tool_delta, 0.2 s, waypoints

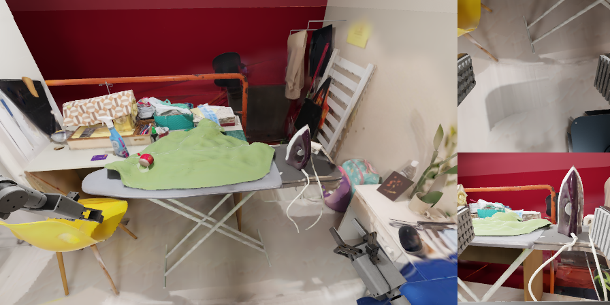R 366 607 449, -34 -22 91, 94 1 35, 81. L -457 572 449, 3 90 44, 100 1 -8, 81. Base. Camera 724, -1 58 82, 100 1 0

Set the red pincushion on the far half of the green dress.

R500500500500500500500 L500500500 B509502497
